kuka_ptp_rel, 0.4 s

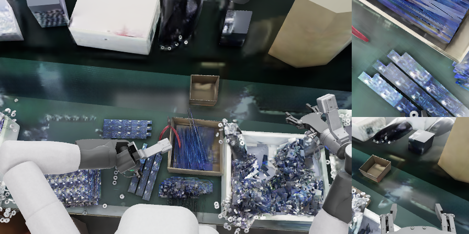R joints 1 48 34 -104 6 56 66, 469 -422 292, 76 31 -58, 40 -92 3, 70. L joints -95 37 130 -114 -108 50 24, 301 140 30, 1 0 -100, -86 -51 -1, 30. Camera 73 -17 1247, 36 1 -93, 3 -100 0

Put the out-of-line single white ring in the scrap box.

L: PTP_REL {A1 0.72, A2 -0.30, A3 0.17, A4 0.50, A5 0.47, A6 -0.46, A7 -0.04}
L: GRIP(31.2)
